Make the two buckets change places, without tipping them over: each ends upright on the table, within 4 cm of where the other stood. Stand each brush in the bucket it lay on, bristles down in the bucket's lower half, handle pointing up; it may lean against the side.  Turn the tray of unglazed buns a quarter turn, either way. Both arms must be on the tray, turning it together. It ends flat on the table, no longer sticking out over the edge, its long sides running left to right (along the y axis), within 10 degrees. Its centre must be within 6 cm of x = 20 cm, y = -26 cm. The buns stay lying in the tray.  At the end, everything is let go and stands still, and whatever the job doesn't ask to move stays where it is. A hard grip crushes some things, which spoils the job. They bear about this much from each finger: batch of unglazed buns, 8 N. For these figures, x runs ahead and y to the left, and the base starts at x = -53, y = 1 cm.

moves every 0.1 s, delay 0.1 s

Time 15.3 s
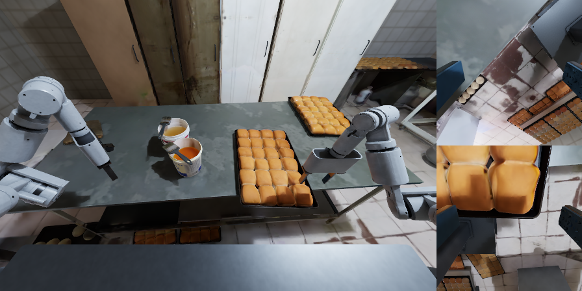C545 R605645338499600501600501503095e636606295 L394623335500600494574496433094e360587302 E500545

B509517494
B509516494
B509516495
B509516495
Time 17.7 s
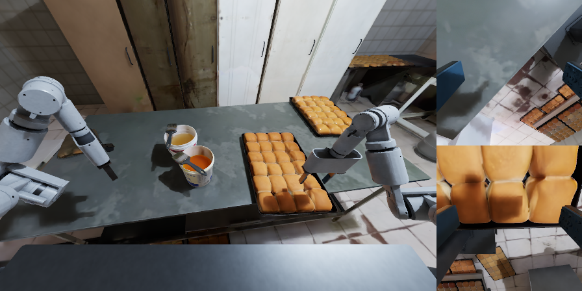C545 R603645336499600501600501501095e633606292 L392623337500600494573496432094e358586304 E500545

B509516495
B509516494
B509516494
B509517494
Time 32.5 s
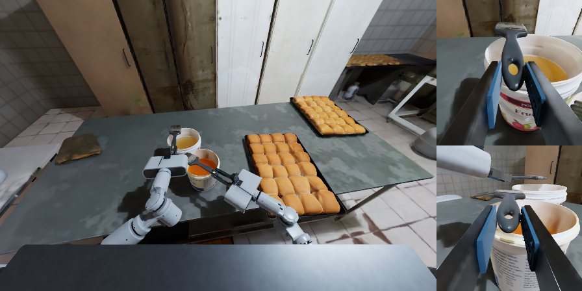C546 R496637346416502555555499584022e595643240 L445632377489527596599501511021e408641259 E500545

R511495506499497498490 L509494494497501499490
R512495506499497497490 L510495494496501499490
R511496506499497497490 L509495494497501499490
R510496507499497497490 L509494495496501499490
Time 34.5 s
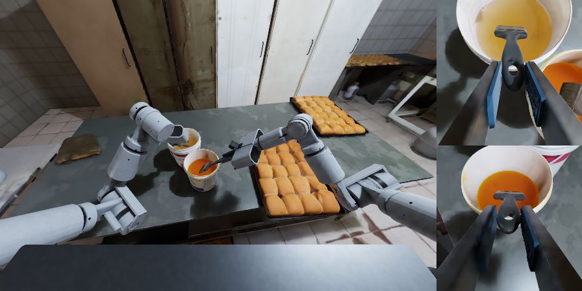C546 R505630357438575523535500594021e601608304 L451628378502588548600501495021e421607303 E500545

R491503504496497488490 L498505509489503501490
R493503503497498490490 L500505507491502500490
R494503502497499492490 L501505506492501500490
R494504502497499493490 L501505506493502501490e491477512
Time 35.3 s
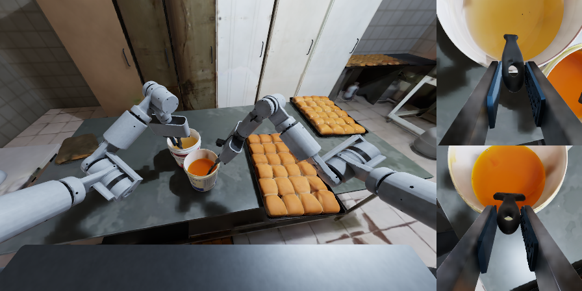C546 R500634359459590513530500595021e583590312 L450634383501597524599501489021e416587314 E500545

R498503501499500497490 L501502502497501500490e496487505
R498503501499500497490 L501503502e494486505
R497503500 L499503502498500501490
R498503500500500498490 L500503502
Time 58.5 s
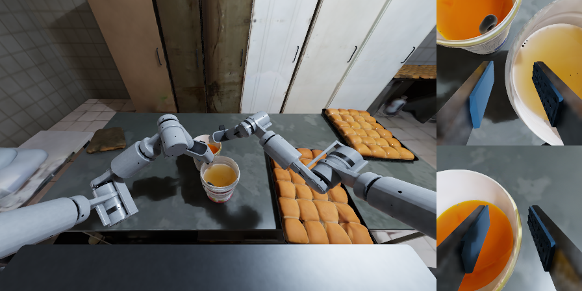C545 R495642404470571563592505538036e567592305 L478638360523591533588495452036e410602306 E500545

R501493498e507497503 L499492499e496491505
R501498499e506497503 L499497500
hold
hold
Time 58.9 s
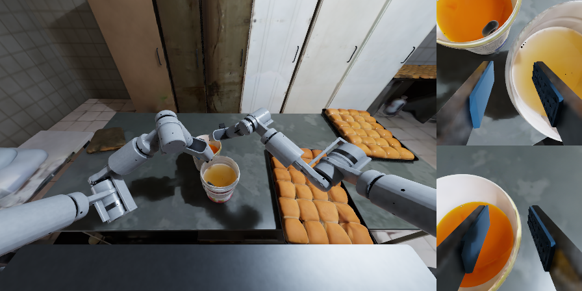C545 R495640403470571563592505538036e569591305 L478636359523591533588495452036e410599307 E500545

hold
B499495496
B498491492
B496486489
B495483486
B495482485
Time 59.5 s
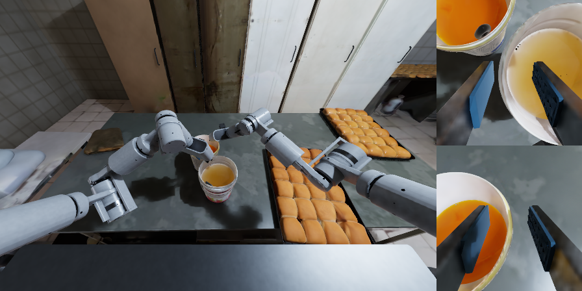C545 R502643406470571563592505538036e576594308 L485638362523591533588495452036e416602310 E500545

B495482485
B495482485
B495482485
B495482485
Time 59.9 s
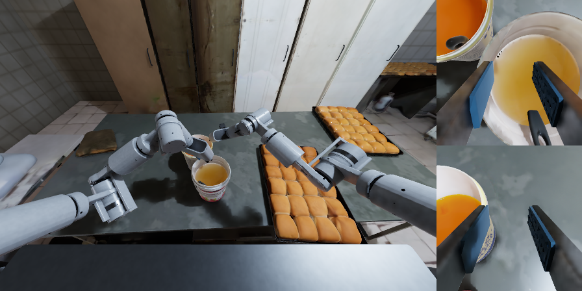C545 R503639404471571564593505537036e576589305 L486634360524591533587495451036e416598309 E500545

B495482485
B495482485
B495482485
B495482485
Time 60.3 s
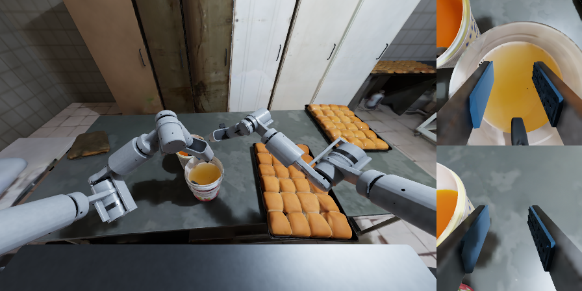C545 R501634403470571563592505538036e575585305 L484629359523591533588495452036e415593306 E500545

B494482485
B494482485
B494482485
B495482485
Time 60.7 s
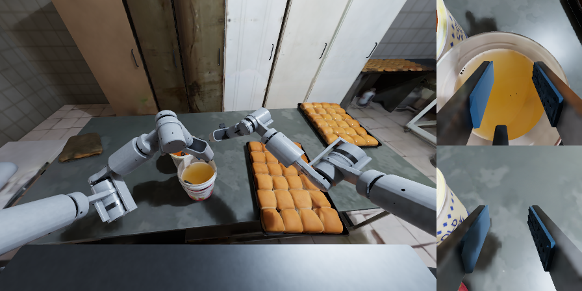C545 R500640407471571564593505538036e574591309 L483636363523591533588495452036e414600311 E500545

B495482485
B495482485
B495482485
B495482485
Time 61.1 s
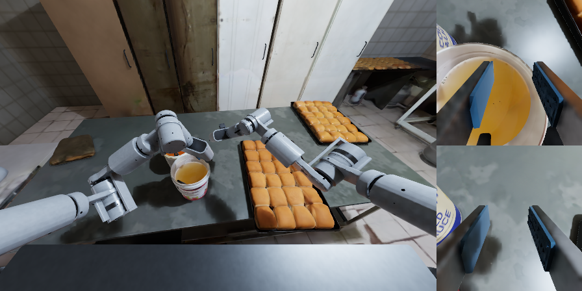C545 R499636407471571564593505537036e573587309 L482632363523591533588495452036e413596311 E500545

B495482485
B495482485
B495482485
B495482485
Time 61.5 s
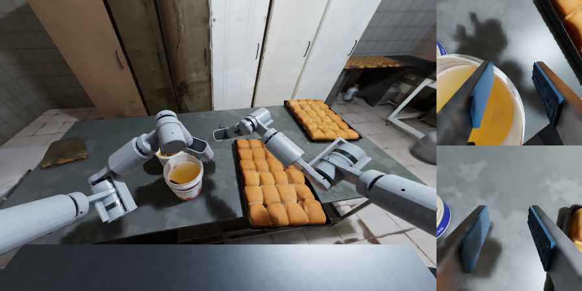C545 R505641402470571563592505538036e579592305 L489637358523591533588495452036e420600306 E500545

B495482485
B495482485
B495482485
B495481485
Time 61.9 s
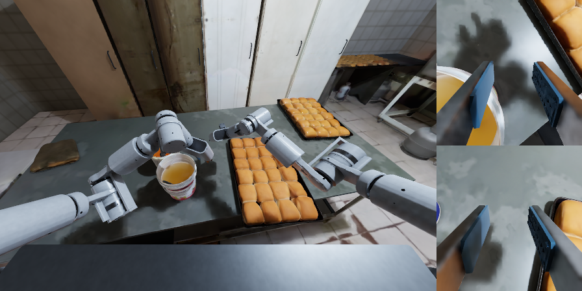C545 R505637402470571563592505538036e580588305 L489632358523591533588495453036e420596306 E500545

B495481485
B495481485
B495482485
B495482485
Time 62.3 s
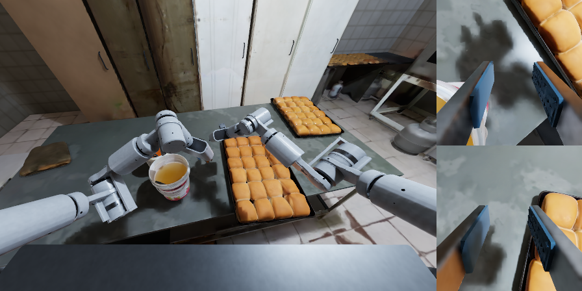C545 R503636405470571563592505538036e577587307 L486632361523591533588495452036e417596309 E500545

B495482485
B495482485
B495482485
B495482485
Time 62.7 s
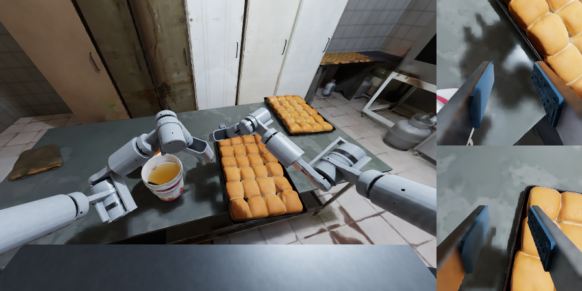C545 R500639406470571563592505538036e575589309 L484634362523591533588495453036e415598310 E500545

B495482485
B495482485
B495482485
B495482485
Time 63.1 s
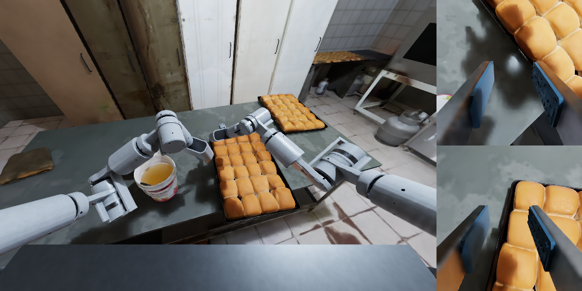C545 R503641405470571563592505538036e577591307 L486636361523591533588495452036e418600308 E500545

B495482485
B496487489
B497491493
hold
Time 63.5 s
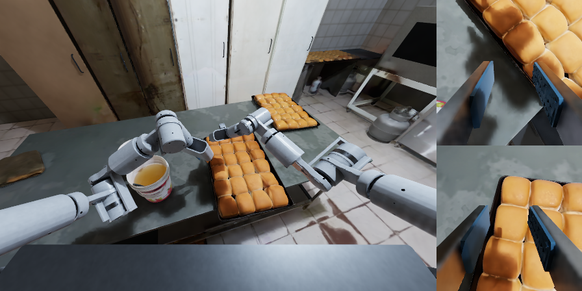C545 R502638403470571563592505538036e576588305 L485633359523591533588495452036e416597307 E500545

hold
hold
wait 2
R508505500499501500500e505502501
R529519499494502497500e515502503
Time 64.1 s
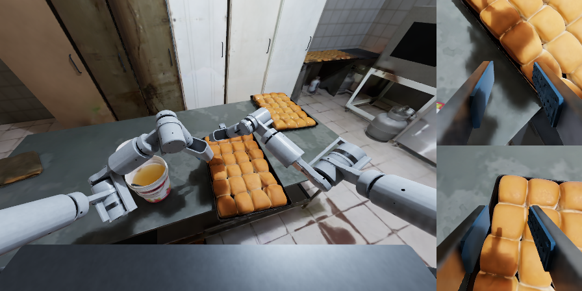C545 R502638403470571563592505538036e577589306 L485633359523591533588495452036e416597307 E500545

R556534497488503495500e527501506
R578543491483504494500e540501508
R594546484480504494500e549499507
R601541476478504495500e555497505
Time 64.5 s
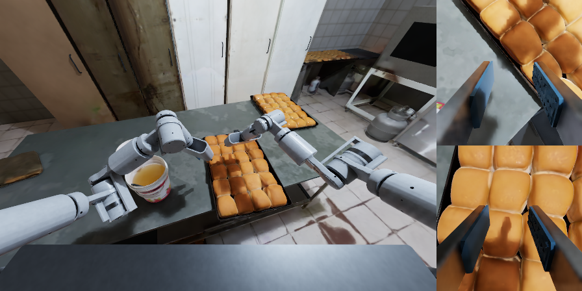C545 R528653400478584549594505533036e589589308 L485633359523591533588495452036e416597307 E500545

R601533468477504498500e557495502
R593522463478504501500e556493498
R582512463481504503500e551492495
R566503466484503504500e543492494
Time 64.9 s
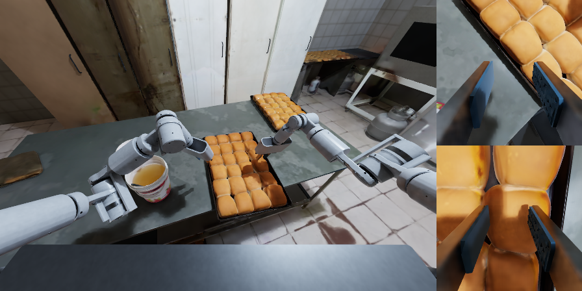C545 R568666386481596520596513526036e612587308 L485633359523591533588495452036e416597307 E500545

R548499473488502504500e532493494
R527497484494501503500e520495496
R510498494e508498498
R502499499
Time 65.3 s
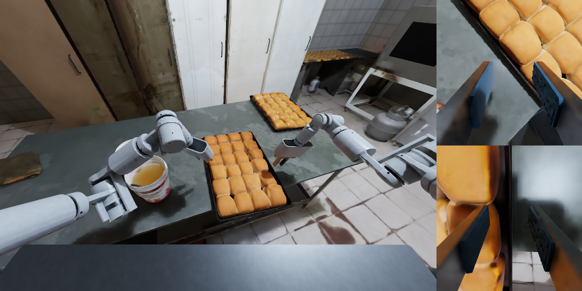C545 R586666376478597507596521520036e624585306 L485633359523591533588495452036e416597307 E500545

hold
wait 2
L505506493499500499500e502505497
L518523475494499495500e505519488
L533542450488497491500e509534476
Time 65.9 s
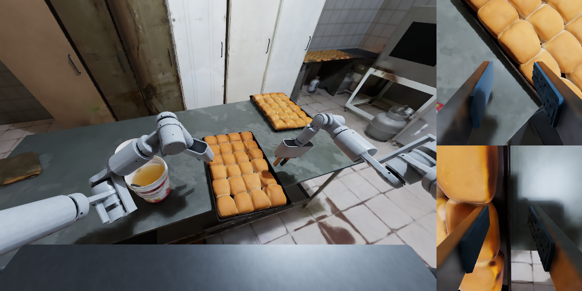C545 R586666376477597506596521520036e625585306 L487636357524592532588493453036e417600305 E500545

L545551428484496487500e511545464
L551550414481495485500e513548455
L550541408479494485500e514545450
L545527413479495486500e513537451
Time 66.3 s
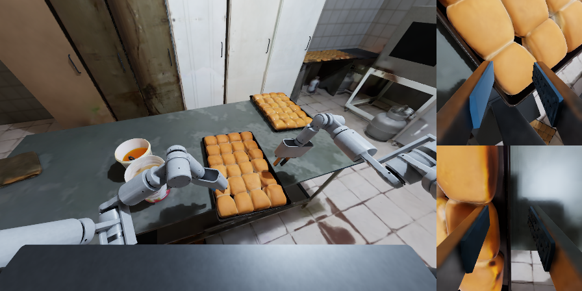C545 R586666376477597506596521520036e625585306 L505655326541591511587465465036e421617291 E500545

L536515429483495489500e511527458
L522507456489497493500e507515473
L508502483496499497500e502505489
L501500497
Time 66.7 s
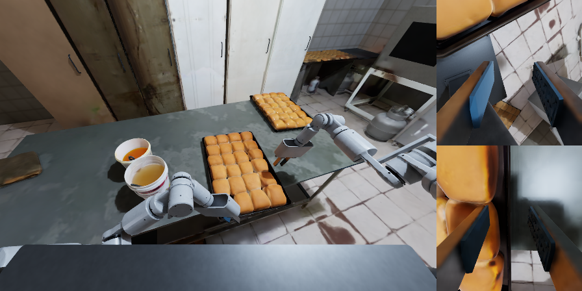C545 R586666376477597506596521520036e625585306 L518661301552585496583448478036e425627276 E500545

hold
hold
hold
hold
R499502501500500500488 L501505501500500500464
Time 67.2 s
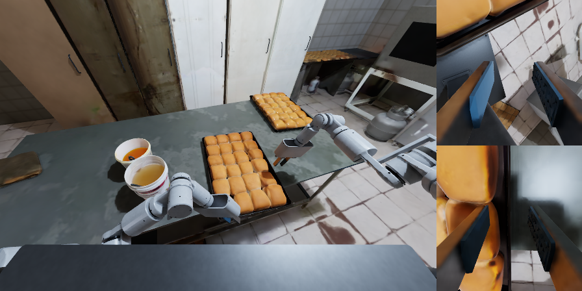C545 R586666376477597506596521521036e625585306 L518661301553585496582448479036e424628275 E500545

R499505503500500500488 L502511501500500501464
R500504502500500500494 L502510501500500501474
R499504502 L501510501500500500488
R499507502 L501512501
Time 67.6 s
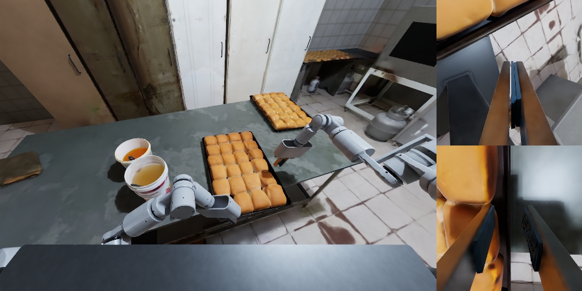C545 R585668376478597506596521521025e623585306 L519665302553585496583448479000e424628275 E500545

R499506501 L501510501
R499506500 L501509501
R498508500 L500511502
R498508500500499500500 L500510501500499500500
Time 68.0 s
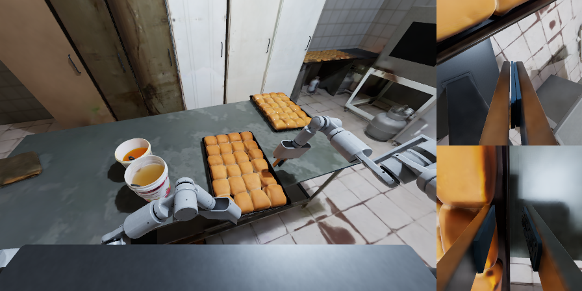C545 R585670377478597506596521521025e622586307 L520669302553585496582448479000e423629274 E500545

R498507500 L500509501
R499507500 L499509501
R499507500 L499509501
R499506500 L500508501
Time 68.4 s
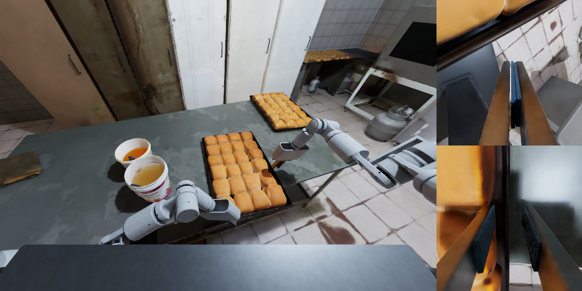C545 R584674377477597506595521522025e620587307 L520673302553585496583447479000e423630272 E500545

R499505500 L500506501e503502494
R498505500 L500506501e503502494
R499505500 L500505500
R499504500 L500505501
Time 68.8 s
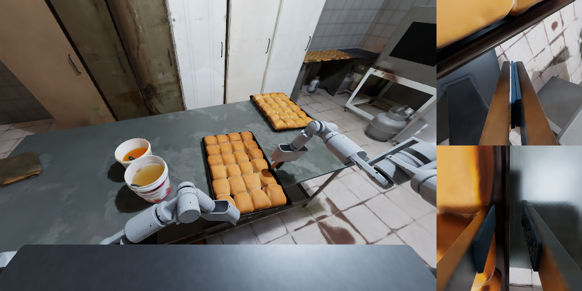C545 R584676377477597506595521522025e619588307 L519676303553585496583448480000e423631271 E500545

R499504500 L500504501
R499504500 L500504500
R499502499 L500503500
R499502499 L500503500
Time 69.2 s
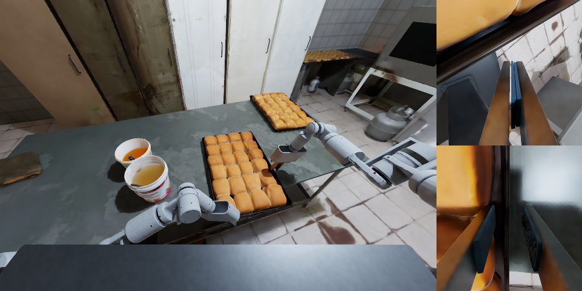C545 R583678377477597506595521522025e618588307 L520678303553585496583447480000e423631270 E500545

R500502500 L499503500
R500502500 L499502501
R500502500 L500502501
R499502500 L500502500
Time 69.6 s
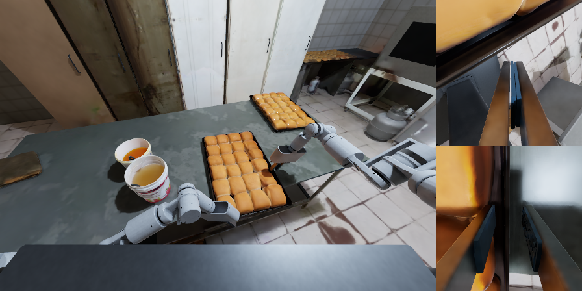C545 R583679377477597506595521522025e618589307 L519679303553585496583448480000e422631270 E500545

R499502500 L500502500
L500502500
R500501500 L500502500
R499502500 L500502501
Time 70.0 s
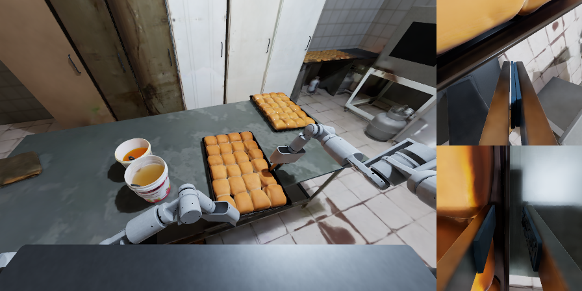C545 R583679377477597506595521522025e618589307 L519680303553585496583447480000e422631270 E500545

R499502500 L500502501
R500502500 L499503500
R500502500 L499502500
R499502500 L500502500
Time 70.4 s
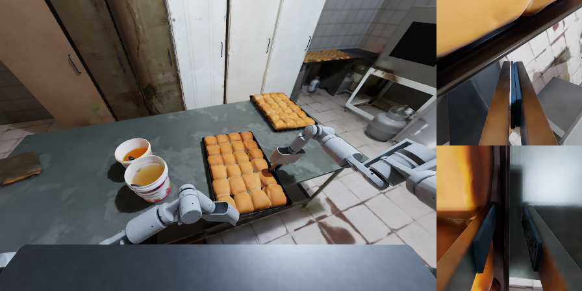C545 R583681377477597506595521522025e617589307 L519681304553585497583448480000e422631270 E500545

hold
hold
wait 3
R500500500500500500495
R500499500500500500495
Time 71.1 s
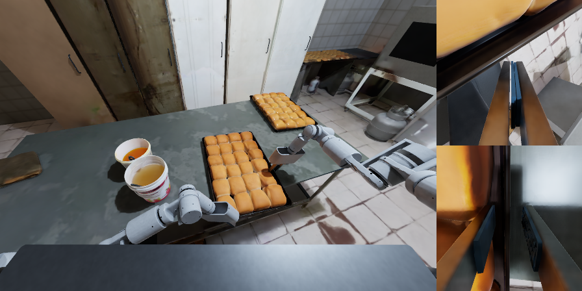C545 R583681377477597506595521522023e617589307 L519682304553585497583448480000e422631270 E500545

R500499500500500500492
R500500500500500500492
R500500500500500500492
R500499500500500500494
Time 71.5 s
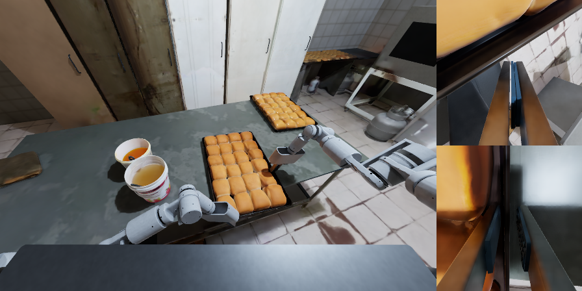C545 R583681377477597506595521522013e617589307 L519682304553585497583448480000e422631270 E500545

R501499500500500500495
R500500500500500500495
R500500500500500500495
R500499500500500500495
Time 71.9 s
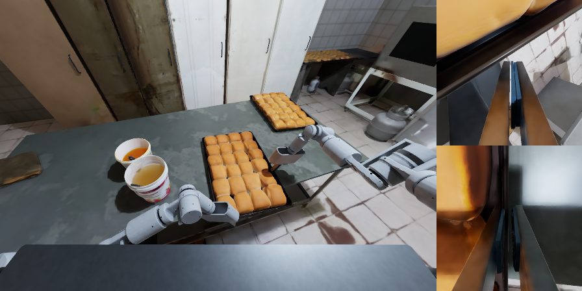C545 R583681377478597506595520522006e617589307 L519682304553585497583448480000e422631270 E500545

R500499500500500500495
R500500500500500500495
R500500500500500500506
hold
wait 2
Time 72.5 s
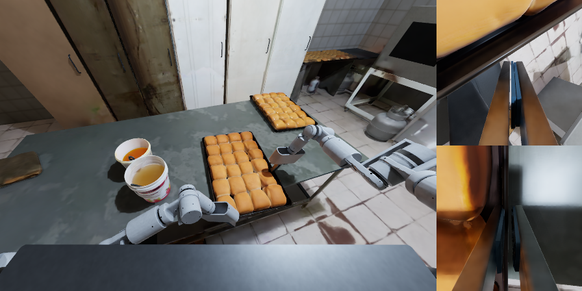C545 R583681377478597506595520522006e617589307 L519682304553585497583448480000e422631270 E500545

R499499498500502500500 L495500504500501502500
R498498495500503500500 L491500508500501504500
R498498494499504500500 L489499510501501504500
R498498494499504500500 L489499510501502504500
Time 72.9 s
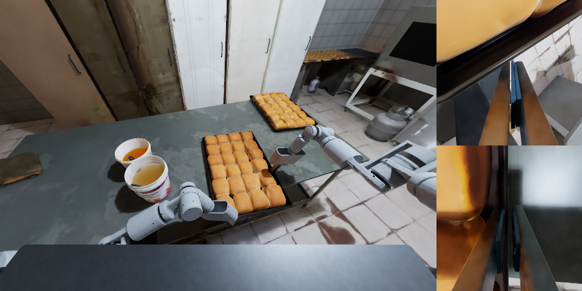C545 R583681376478597507596520519006e619591305 L517682305550587495584451479000e422630272 E500545

R499497495500504500500 L489500511501502504500
R499498496 L492500508501501503500
R498499495500502500500 L491499506501501504500
R497499494500504500500 L489499506501502505500
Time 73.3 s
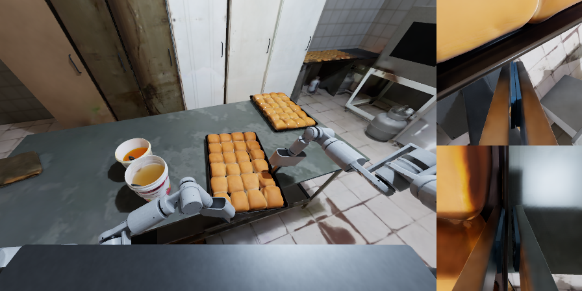C545 R582681374479597508597520513006e622592304 L513682308545589495586455476000e422628276 E500545

R497499493500504500500 L487500507501502506500
R497499493500503500500 L488500507501502505500
R497500493500504500500 L488499507501502505500
R496500493500504500500 L488499508502502505500
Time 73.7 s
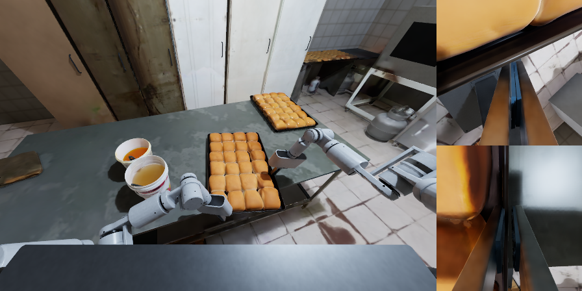C545 R581681371479597509598520507006e625594302 L508682310537593495589463473000e422626279 E500545

R496499493500504500500 L487499508502502505500
R497500493500504500500 L488499507501502505500
R496500493500504500500 L489500508501502505500
R496499494500504500500 L488500509502503505500e504496503
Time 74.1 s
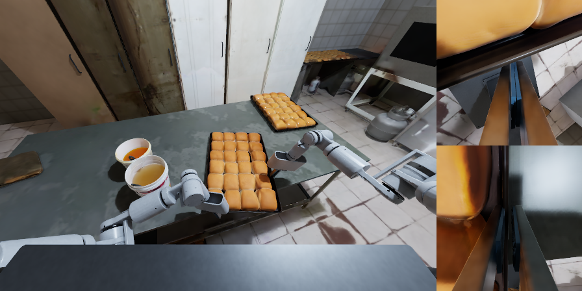C545 R579681368480597511598520500006e627596300 L502683313530595495590470470000e422624282 E500545

R496499493500504500500 L487499509502503505500e504496503
R496499494500503500500 L489499508502502504500
R495500494500503500500 L489500508502502504500
R495500494501504500500 L489500509502502505500
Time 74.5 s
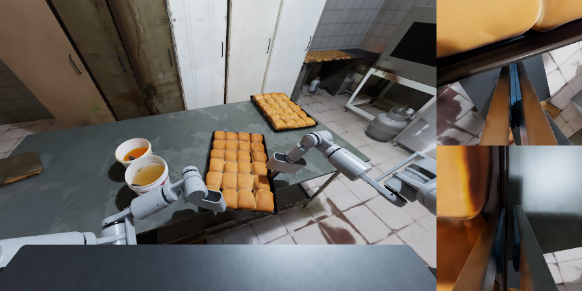C545 R578681365481597512598520493006e629597298 L497683316523597497591477465000e423622284 E500545

R495499493501504500500 L489499510502502505500
R495499494500504500500 L489499509502503504500
R495500494500504500500 L489499509502503504500
R494499494500504500500 L489499510502502504500
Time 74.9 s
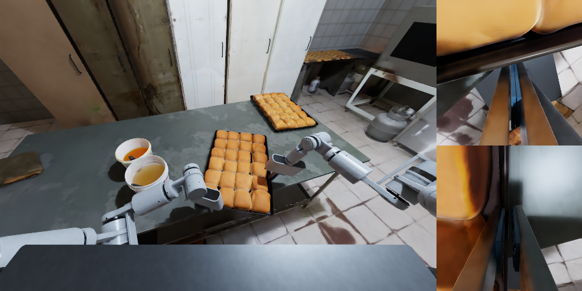C545 R576681363482597514597520486006e630599297 L492683320517599498591484461000e423620287 E500545

R494499494500504500500 L489499510502502504500
R495500494500503500500 L490500509502503504500e504498501
R494500494500503501500 L490500510502503504500e505498500
R494499494500504500500 L490499510502502504500
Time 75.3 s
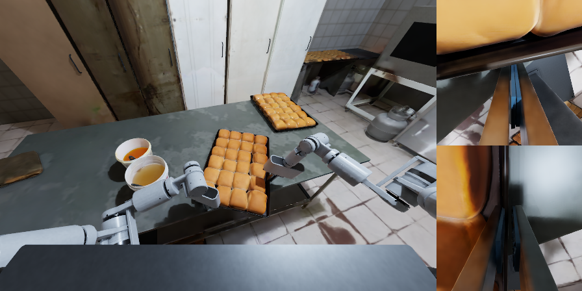C545 R574681361482597515596521479006e630600296 L488683324510599500590491457000e423618288 E500545

R494499494500504500500 L489499511502503504500
R494499495500504500500 L490500510502503504500
R494500495500504500500 L490499510503502503500
R493500495500504500500 L490499510503503503500
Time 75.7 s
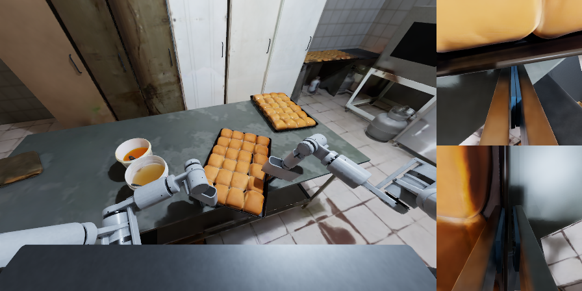C545 R571681358483597516594521473006e630601295 L483684327505600503589497454000e423617290 E500545

R493499495500504500500 L490499511502503504500
R494499495500504500500 L491499511502503503500e504498500
R493499495500504500500 L491499511502503503500e503500498
R492500495500504500500 L491499511502502503500
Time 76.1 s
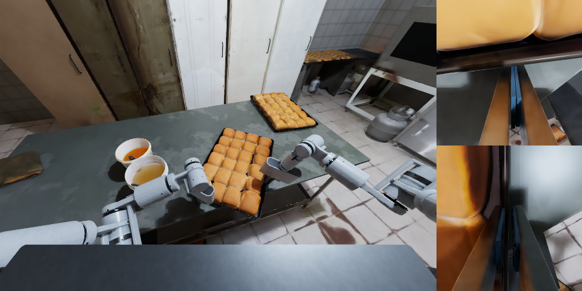C545 R569681356485597517592521466006e629602295 L479684332500600506586503450000e423616291 E500545

R492500495500504500500 L491498511503503503500
R493499495500504500500 L491499510503503503500
R493499495500504500500 L492499511502503503500
R492500495500504500500 L492499512502503502500
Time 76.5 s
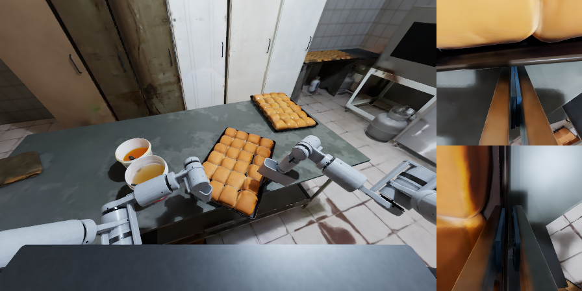C545 R566681354486597518589521460006e628603295 L475684336495600509584509447000e423615292 E500545

R492500495500504500500 L491499513503503502500e500500499
R492499496500504500500 L492499511503503503500e502501498
R492499496500504500500 L493499510502502502500
R491499496500504500500 L492499512502503502500
